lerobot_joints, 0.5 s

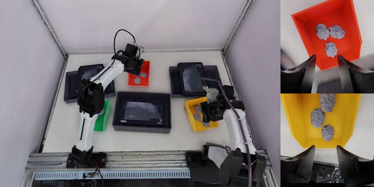R joints -11 59 43 -55 -9 -23, 187 -333 95, 36 9 -93, 23 -97 0, 51. L joints -27 131 116 -39 -3 -2, 501 58 100, 54 -23 -81, -40 -92 -1, 49. Camera -174 -1 953, 52 3 -85, -1 -100 -3
{"right_j1.pos": -11.4, "right_j2.pos": 59.0, "right_j3.pos": 43.0, "right_j4.pos": -54.5, "right_j5.pos": -9.0, "right_j6.pos": -23.2, "right_grip.pos": 59, "left_j1.pos": -27.1, "left_j2.pos": 131.0, "left_j3.pos": 116.0, "left_j4.pos": -39.4, "left_j5.pos": -2.9, "left_j6.pos": -2.3, "left_grip.pos": 57}

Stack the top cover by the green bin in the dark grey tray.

{"right_j1.pos": -11.4, "right_j2.pos": 59.0, "right_j3.pos": 43.0, "right_j4.pos": -54.5, "right_j5.pos": -9.0, "right_j6.pos": -23.2, "right_grip.pos": 60, "left_j1.pos": -27.5, "left_j2.pos": 130.5, "left_j3.pos": 119.2, "left_j4.pos": -34.8, "left_j5.pos": -4.1, "left_j6.pos": -2.9, "left_grip.pos": 58}
